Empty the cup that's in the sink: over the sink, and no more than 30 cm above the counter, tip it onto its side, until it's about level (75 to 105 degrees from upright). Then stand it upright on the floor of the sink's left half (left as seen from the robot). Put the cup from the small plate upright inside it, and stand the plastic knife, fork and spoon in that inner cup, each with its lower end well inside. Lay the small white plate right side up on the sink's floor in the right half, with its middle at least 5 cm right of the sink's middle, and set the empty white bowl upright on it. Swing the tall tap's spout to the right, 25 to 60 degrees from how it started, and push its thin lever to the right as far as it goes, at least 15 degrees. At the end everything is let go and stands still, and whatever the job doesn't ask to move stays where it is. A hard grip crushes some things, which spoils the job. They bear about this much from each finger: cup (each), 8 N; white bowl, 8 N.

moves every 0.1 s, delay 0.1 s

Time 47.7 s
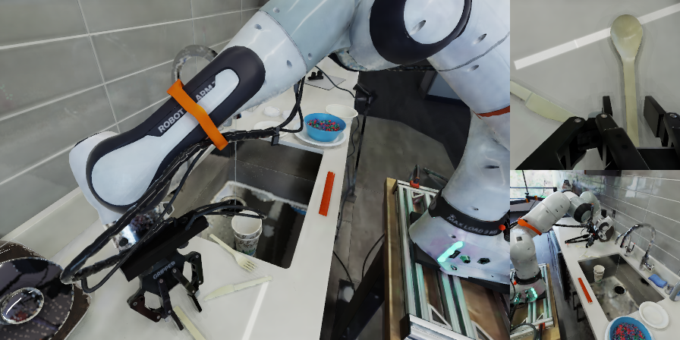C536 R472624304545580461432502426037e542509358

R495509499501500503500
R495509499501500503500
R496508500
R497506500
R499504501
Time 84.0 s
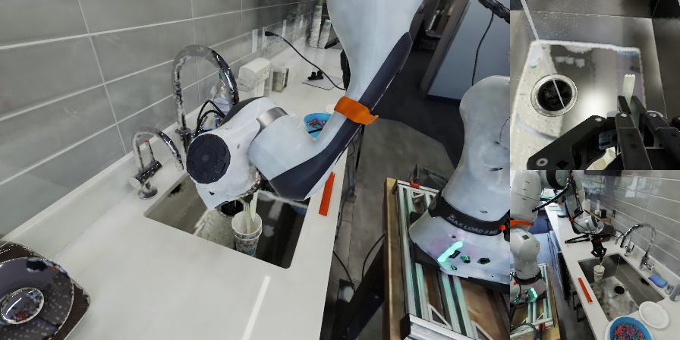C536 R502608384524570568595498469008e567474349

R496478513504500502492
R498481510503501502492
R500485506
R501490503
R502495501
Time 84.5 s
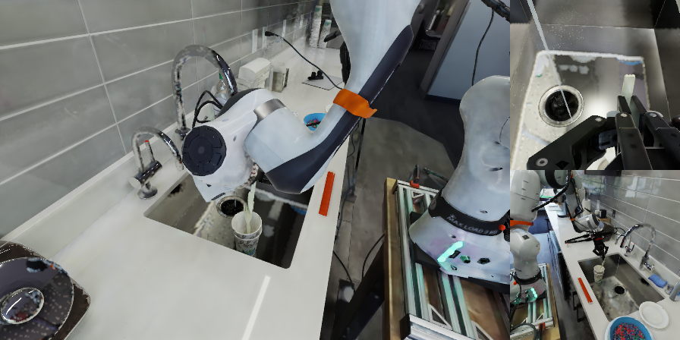C536 R500603388523567570595500469008e569473349

R503500500
R504503500
R503503500
R502502500
hold
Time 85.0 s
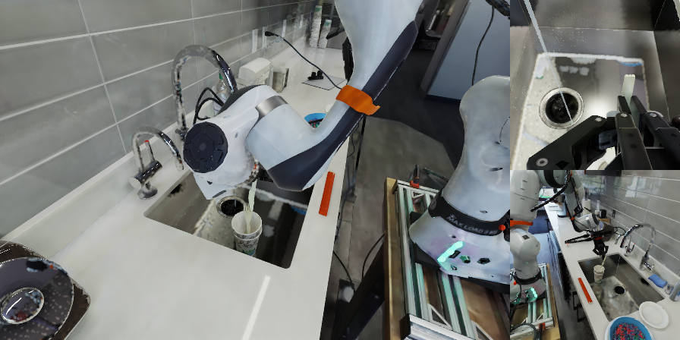C536 R501602388523567570595500469008e569473349

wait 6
R499502499
R499502499
R498508496
R497514494
R496526491
R495536489
R493545487
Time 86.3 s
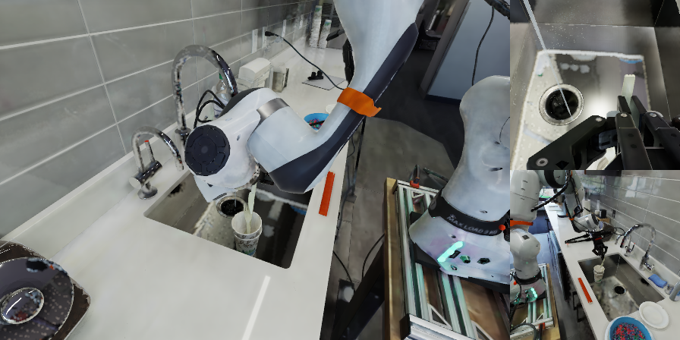C536 R501606386522568570595501469008e568474349

R491550486
R489552486
R487552486
R486546487
R486541489
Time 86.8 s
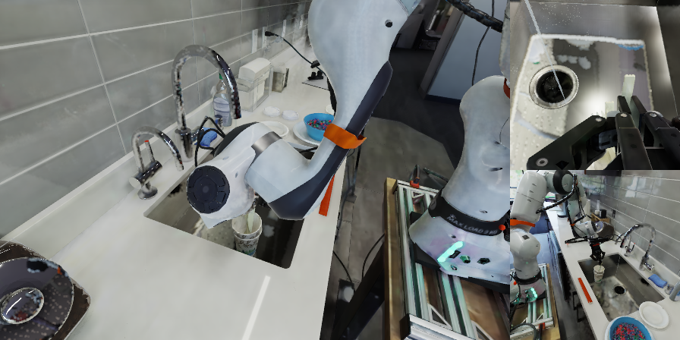C536 R501621381523569569595500469008e560482348

R487533491
R488527493
R490518495
R491512497
R492508498502499500516
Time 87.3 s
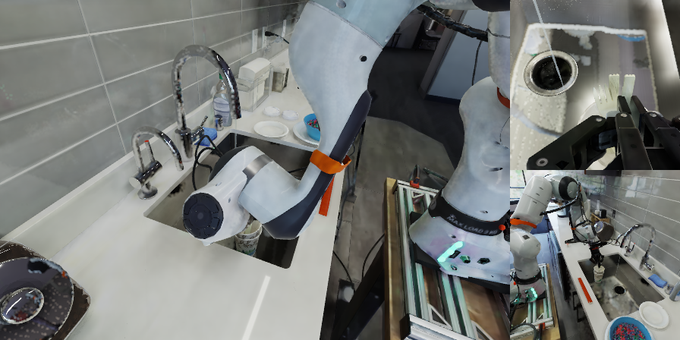C536 R499629379523569569595500468008e554488346

R492506498502499500516
R493506498502499500516
R495506499502500499507
R497505500
R499502502
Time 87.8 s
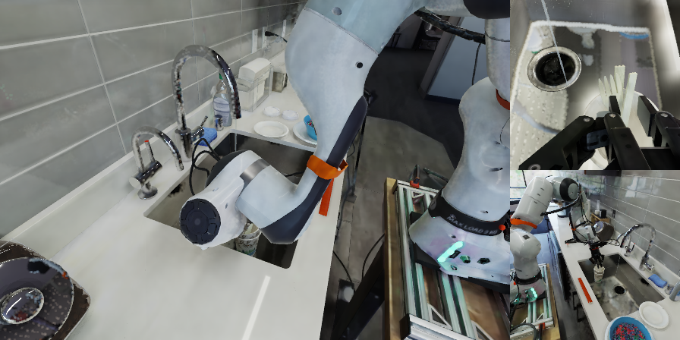C536 R497631378522568570595500469025e553489345

R500499503
R502497502
R502496501
R503496500
R503497499
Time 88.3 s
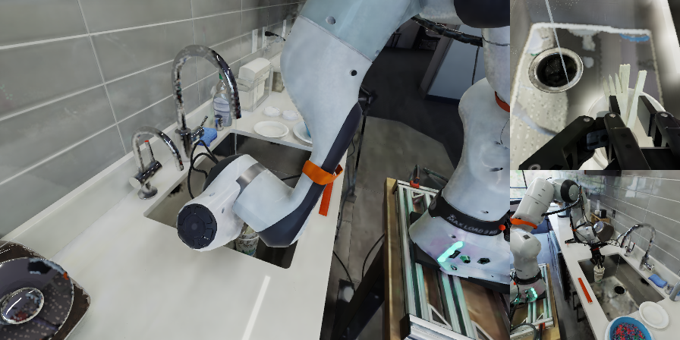C536 R497631379523567571595500469025e552491345

R503498499
R502498499
R502498499
R502498499
R501498499
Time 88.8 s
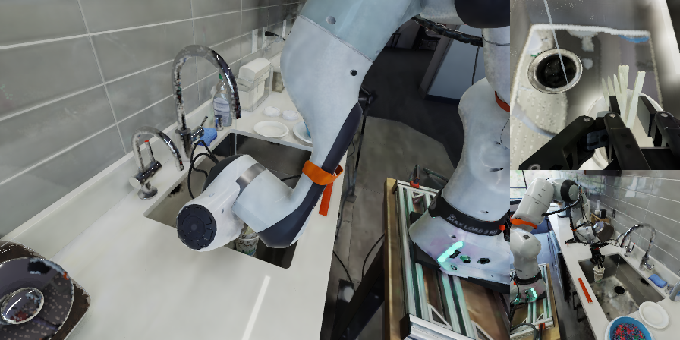C536 R497631378523567571595500469025e552491345

R501498499
R501498500
hold
hold
hold
hold
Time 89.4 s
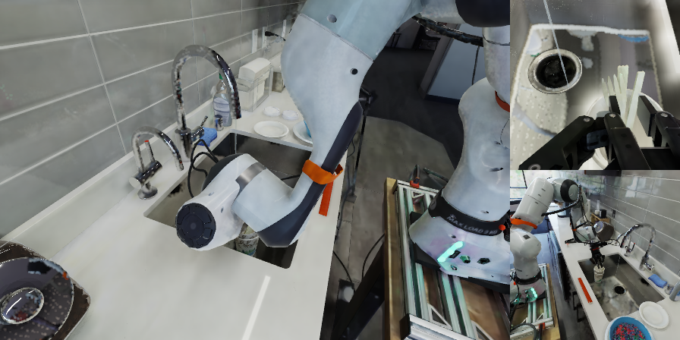C536 R497631378523567571595500468025e552490345

hold
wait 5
R497493492
R494486484
R494475478500500503500
R494468476500501505500
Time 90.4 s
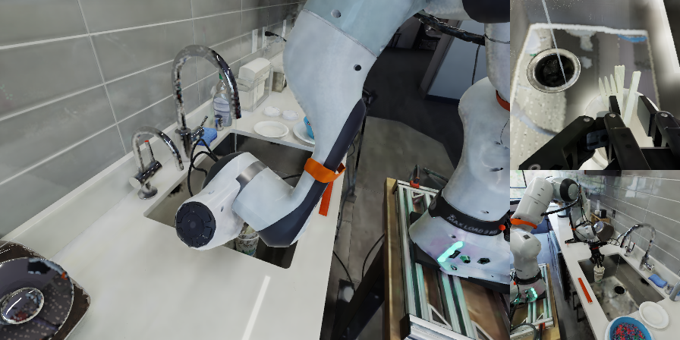C536 R497628376523567570595500469025e555488345

R504466495500505514500
R516467515499509521500
R529472545499514530500
R535477567499516536500
R538484581498518537500
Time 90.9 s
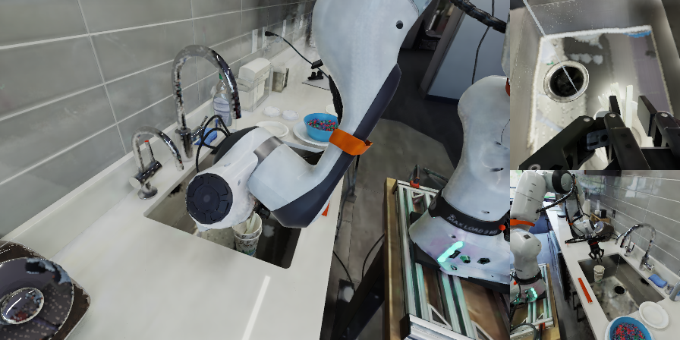C536 R500616382514571569588523459025e564478348

R539489585497519537500
R535493583497519535500
R529496581497519533500
R523499580497518530500
R518501581498518528500
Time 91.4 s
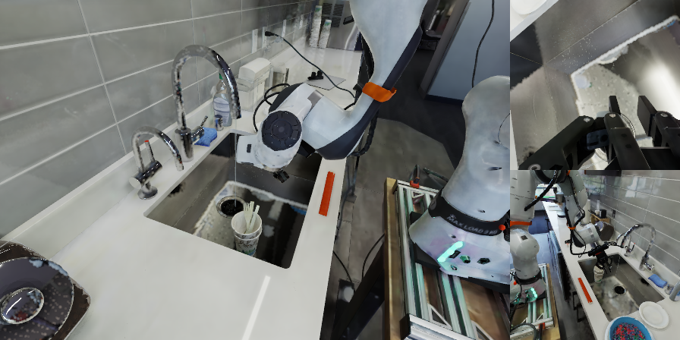C536 R513612417500573568559555441025e576469360

R513504584498518526500
R509506586498518524500
R503509589498518522500
R499514592499518520500
R495519588499516516500
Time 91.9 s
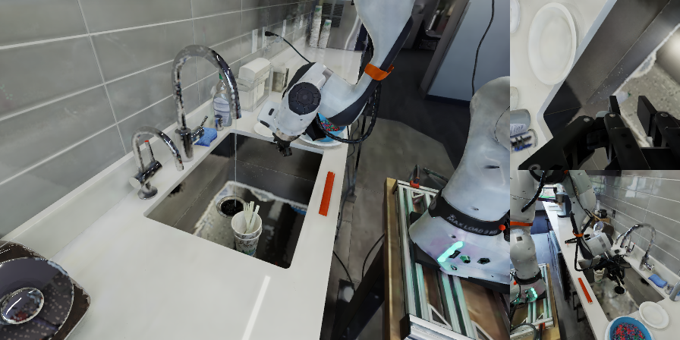C536 R521609450496573568524567430025e577470371

R492524584499514514500
R488526567499510510500
R487526552499507507500
R487523531498503504500
R488520516498501503500
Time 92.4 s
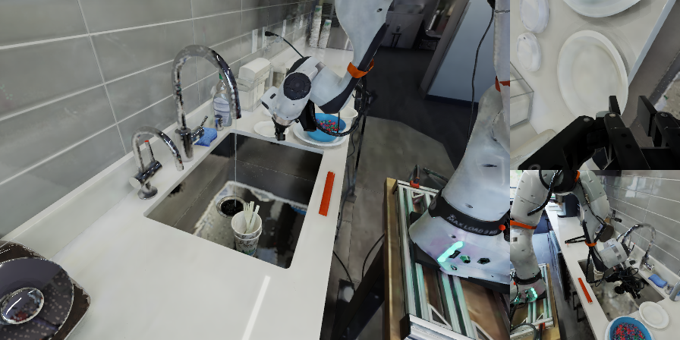C536 R521612474498572569506569428025e571477380

R490516507498500502500
R492514504
R493512503
R494512503
R495511503
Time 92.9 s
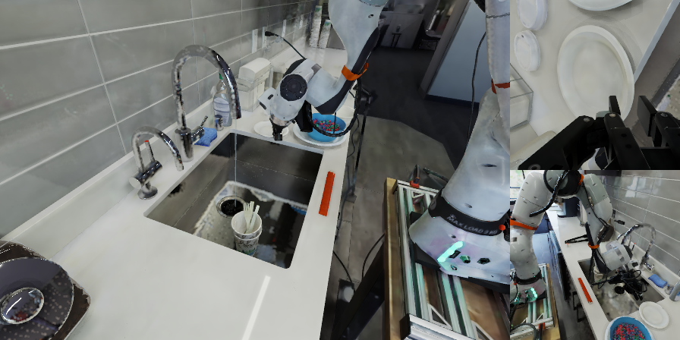C536 R519614475497573569505569428025e569480382

R497509503
R499505502
R499502501
hold
R500498499
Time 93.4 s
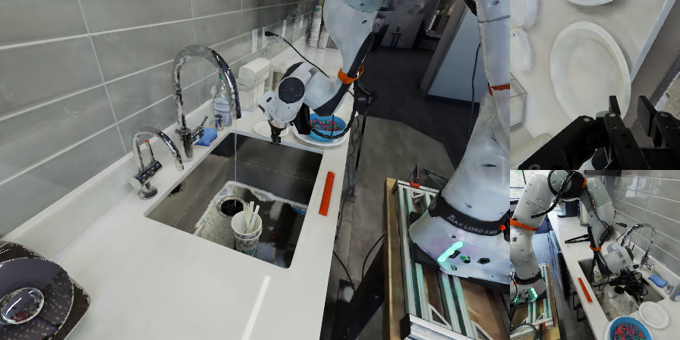C536 R519617476497573568504568427025e567482383

R500497499
R501498499
R501497499
R501497499
R501497499
R501497499
R501497499
R502503504
R503509509
R503515512
R501521514
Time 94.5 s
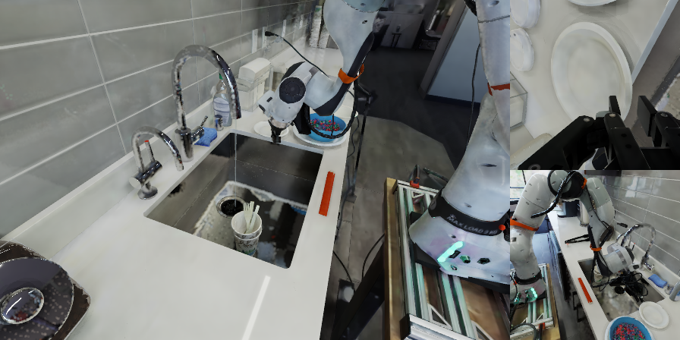C536 R519617477496573568504568427025e567483384

R499523514
R496523513
R495520512
R494517511
R495513509
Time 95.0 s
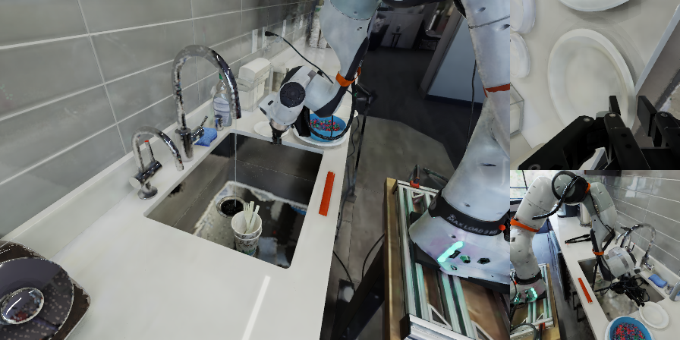C536 R520622481497573568504568427025e565486387

R495510507
R496509505
R496508503
R497508502
R497508502
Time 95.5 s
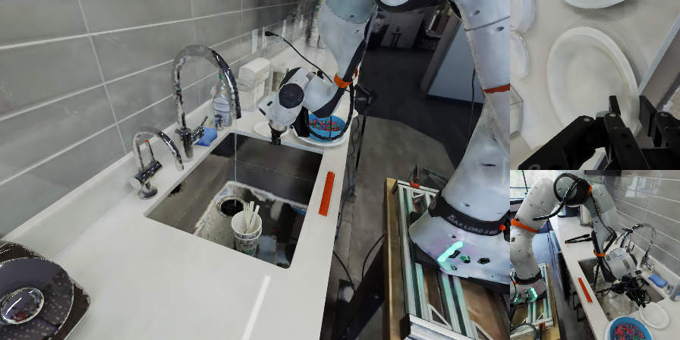C536 R520623482496573568504568427025e564488388

R497507502
R498505502
R499503502
hold
hold
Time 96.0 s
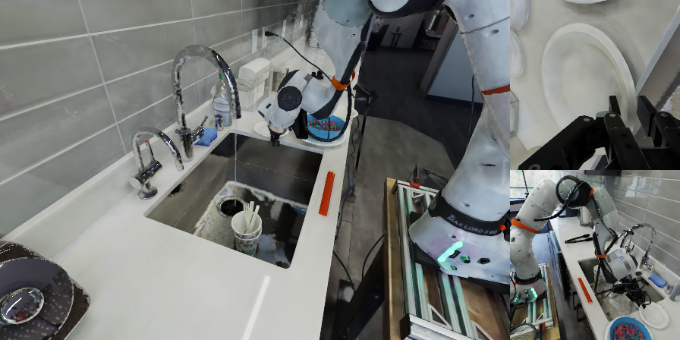C536 R519625482496573568504568427025e563489389

R501498500
R501498500
R501498500
R501498500
R501498500
R501498500
R501498499
R501498499
R500498499
R500500499
R500501499
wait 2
R500501499500500500476
R500501499500500500476
R500501499500500501478
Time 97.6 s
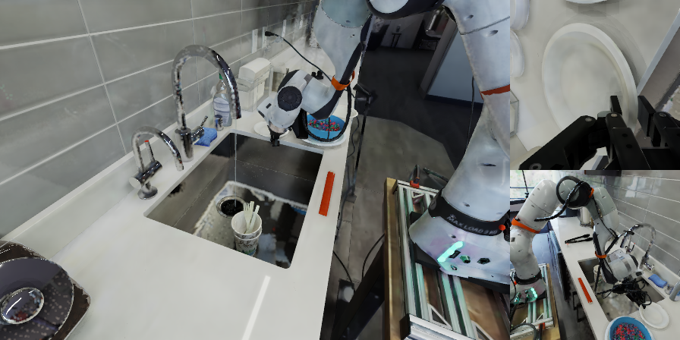C536 R519625482496573568504568427012e563489389

R500501499500500501488
R501501500500500500492
R501501500500500500492
R501501500500500500492
hold
hold
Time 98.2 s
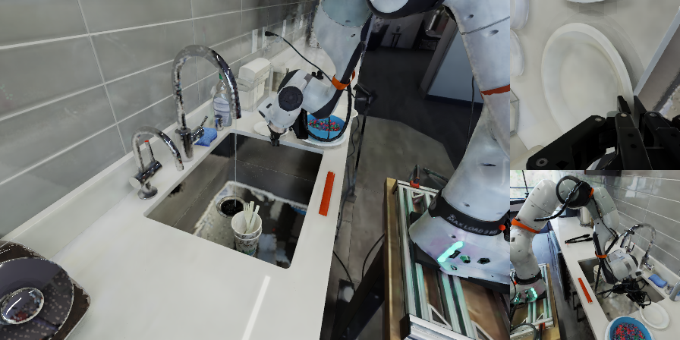C536 R519625482496573568504568427009e563489389

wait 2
R501496500
R501490500
R501479500
R501469500
R502465498
R503464496
R504473495
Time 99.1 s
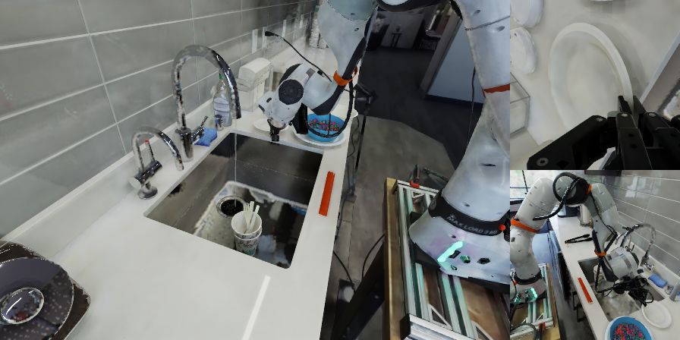C536 R518618484495573569503569427007e566486388

R505482494
R505489494
R504494495
R503495496
R503494497
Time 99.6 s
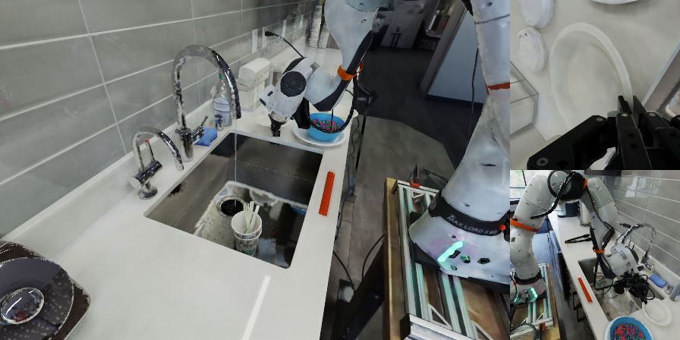C536 R519615483495573568503568427007e568483386

R502494498
R501494498
R501496498
R500498499
hold
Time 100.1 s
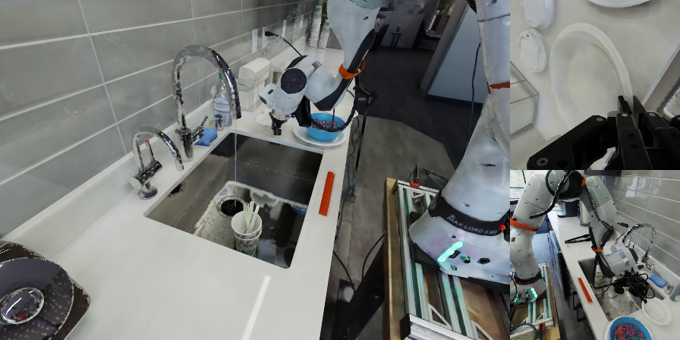C536 R519613482495573568504568427007e569482386

hold
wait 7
R498495494
R497489486501499499493
R492486464501497499493
R490483444501495500493
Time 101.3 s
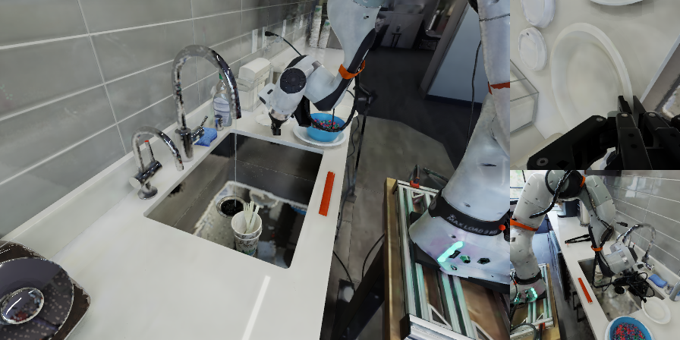C536 R518612480495573568505568427007e570480383

R487488426501492500493
R486493415501490501493
R486506414502489502493
R485516416502488502493
R486533433503487502493
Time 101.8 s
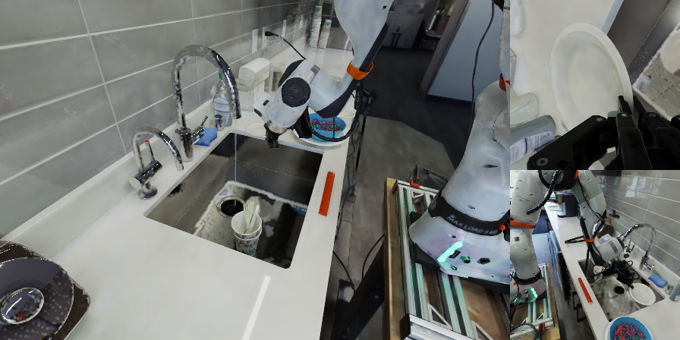C536 R511614450487573567516568429007e571475374

R486547448503487502493
R488564474502488502493
R489580493501489502493
R490585509500491502493
R489587517499494502493
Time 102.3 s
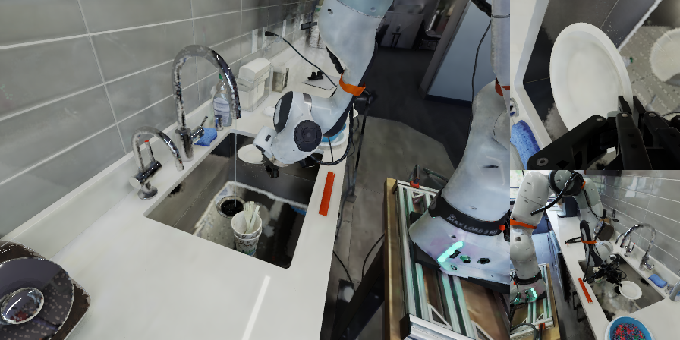C536 R508633437476570567528571435007e562483373

R490573516498497502493
R489558511498498503493
R488537505498499503493
R488521502498499504493
R489510500498499504493
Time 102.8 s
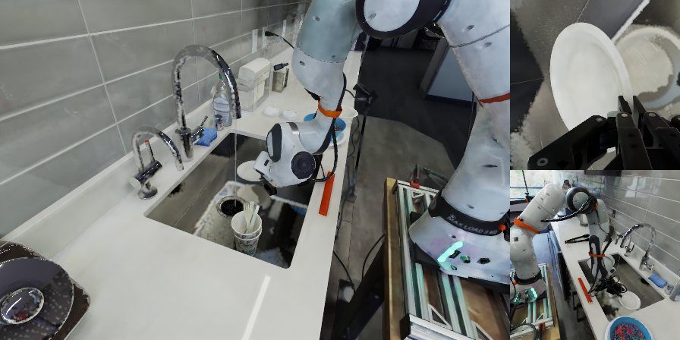C536 R508652441475570567530571436007e552497379

R491505500498499504493
R494504500498500503493
R495505500498500503493
R496505500498500502493
R498505500
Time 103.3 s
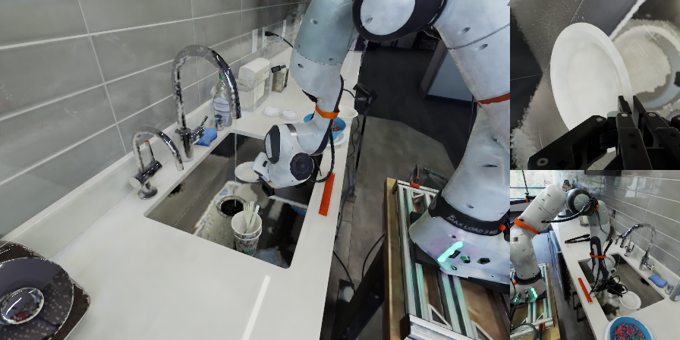C536 R506652441473570566529571436007e552499380

R499504500
R500503499
R499501499
hold
hold
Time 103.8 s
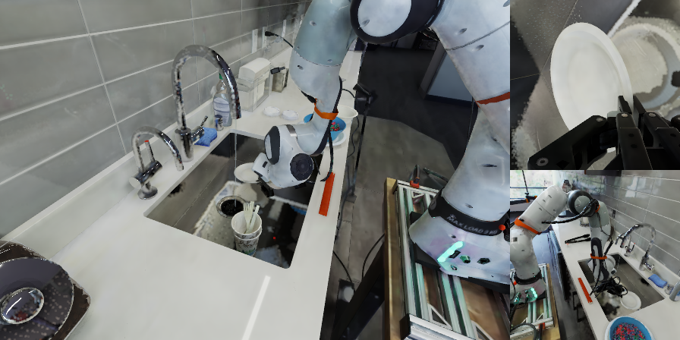C536 R506653442472571565528571435007e551500381

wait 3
R501506500500501499493
R500514500
R500522500
R500528499
R500527500
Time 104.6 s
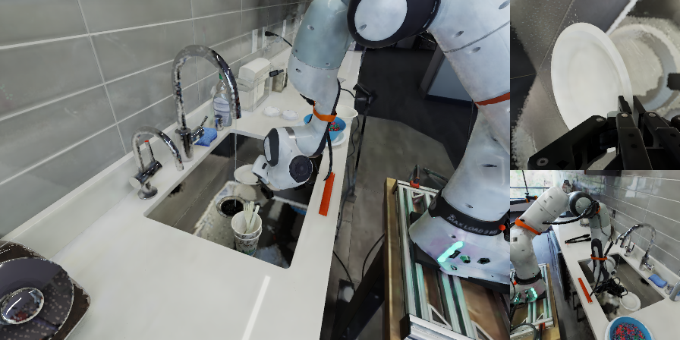C536 R506657441473571565529570435007e550502382

R500524501
R500516502
R499508503
R499503503501502500514
R499500503501502500512
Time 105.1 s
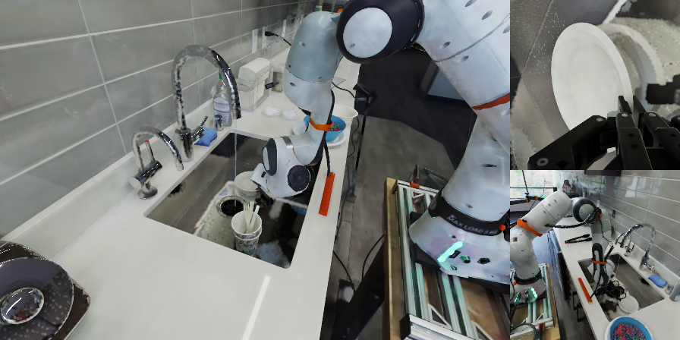C536 R506663441473572565529570435007e548507382

R500499502501502500512
R501500502
hold
hold
hold
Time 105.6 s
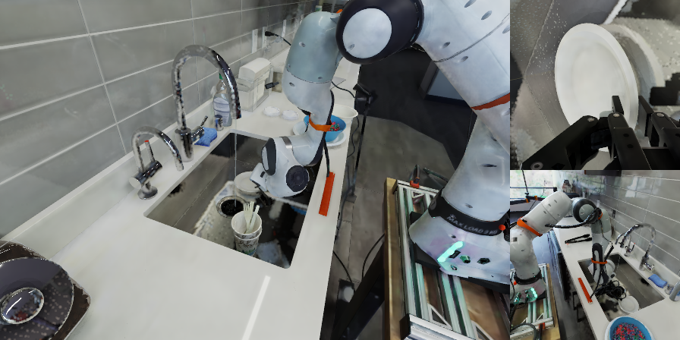C536 R506663441474571565527570434019e548508383

hold
hold
hold
hold
hold
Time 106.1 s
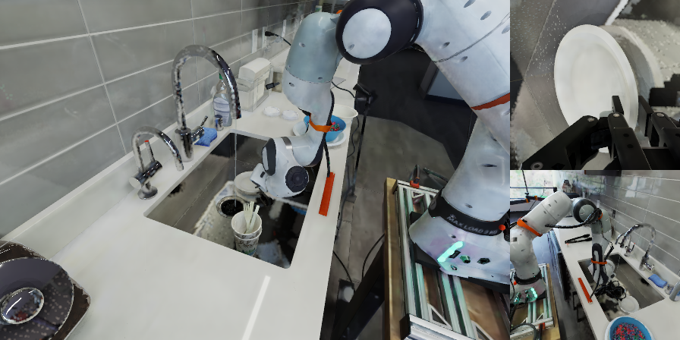C536 R506663441475571566528570435019e548508383

hold
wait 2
R502493494
R504487488
R505480491500500500517
R506473495501501500517
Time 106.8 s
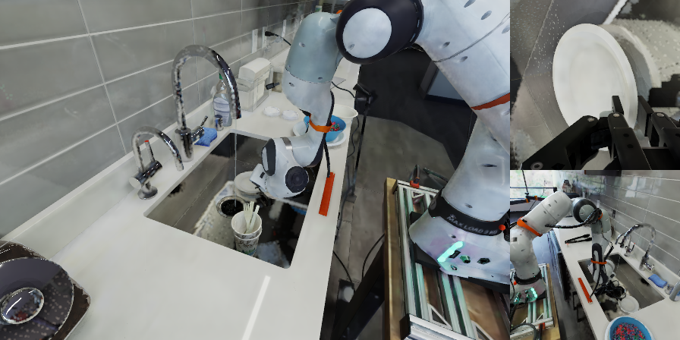C536 R506663440475571565528570434021e549506383

R506460512501503501515
R506450527502506501506
R509439545501510501500
R513433554499513501500
R518431558497516502500
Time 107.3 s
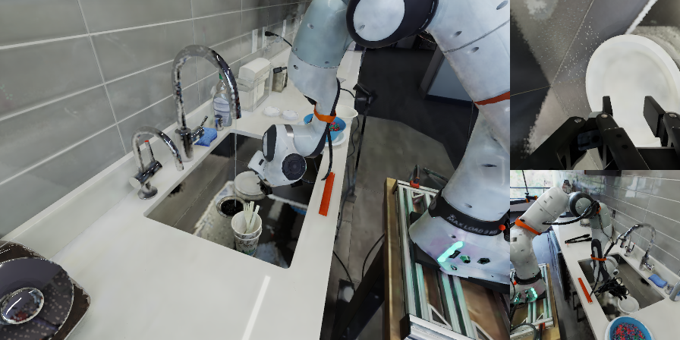C536 R507649452480568570521573435036e553499383

R520432559497517502500
R522435557496520503500
R523438555496522503500
R526441554495524504500
R528443553495526505500
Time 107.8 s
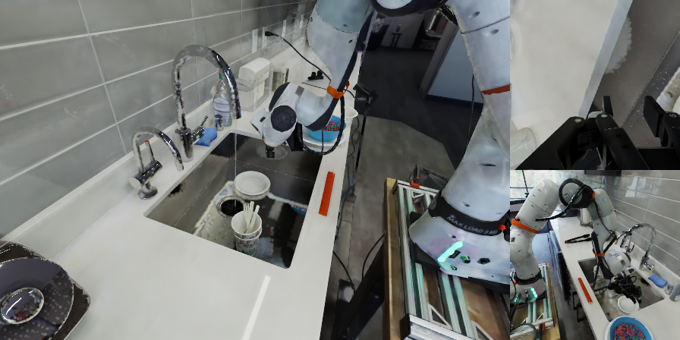C536 R516625478501568573500573432036e563488388

R533446553495528506500
R537448554495531506500
R544451554496534505500
R547454552496537504500
R551460549495539504500
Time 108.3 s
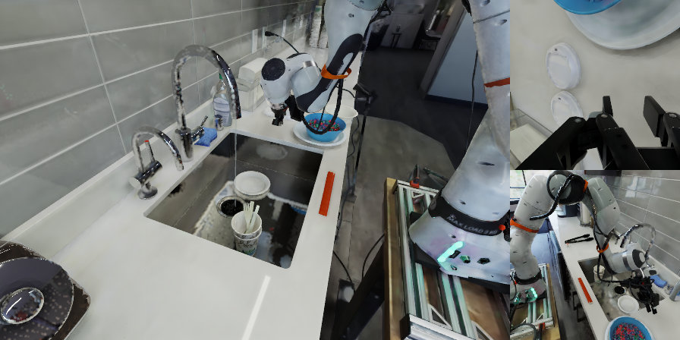C536 R533607500527573562466568435036e572484393

R553465548495540505500
R557473547495541505500
R560481548496541505500
R563497546496540504500
R565508545496538503500
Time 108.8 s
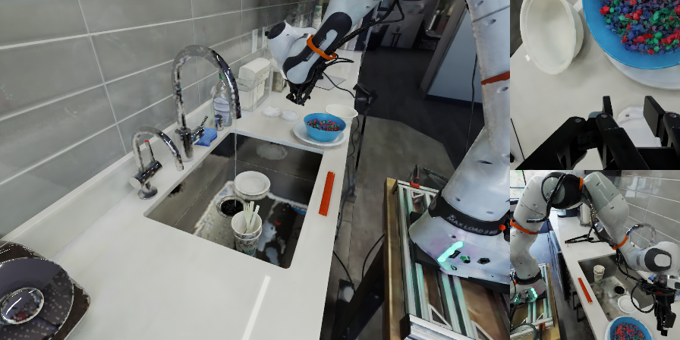C536 R559596516550580533431560459036e578487402

R559523539497530502500
R553532535499524501500
R536531527500515500500
R522526520501508499500
R506513514502504499500
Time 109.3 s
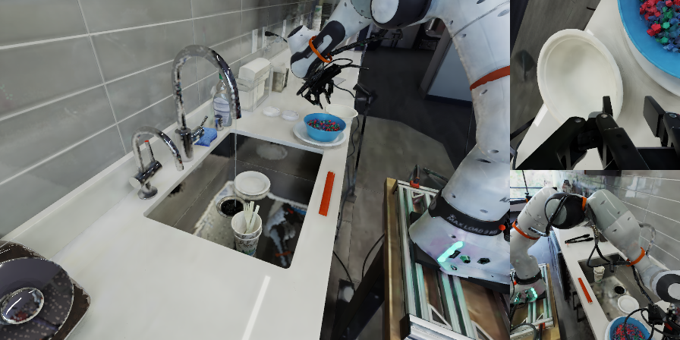C536 R582607525554583512420556478036e581498414

R497502510503502499500
R493494508504501499500
R494491507504501499500
R494492506503501499500
R495493506503501499500
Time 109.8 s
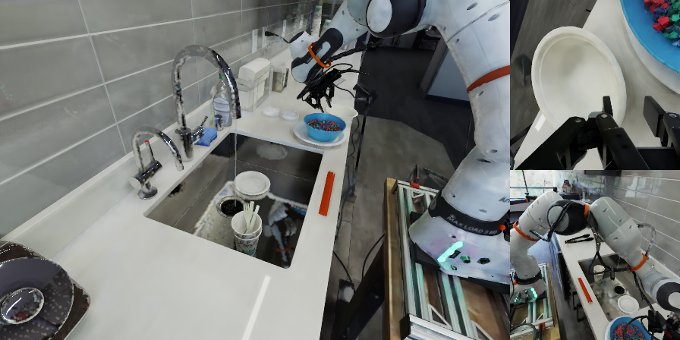C536 R582609526554583512420556478036e581502416

R496494504503501499500
R498496503502501498500
R500498501
R502499501
R502500501
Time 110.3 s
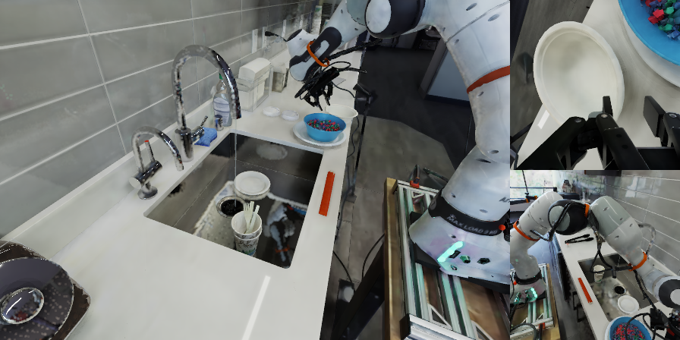C536 R581607527555582513420557480036e581502416

R503501501
R502500501
hold
hold
hold
